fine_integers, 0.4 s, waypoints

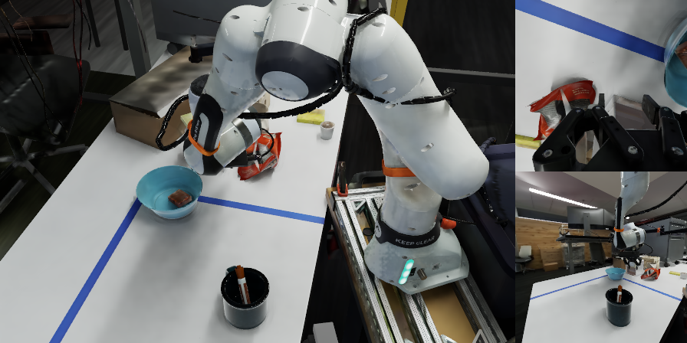R 369 364 96, 33 -6 -94, 7 100 -4, 56. Camera -671 390 987, 74 -9 -66, -12 -99 0
36883,36433,9649,825,27995,-780,5633

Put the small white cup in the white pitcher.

38000,30144,11596,-6143,26387,-1267,5689
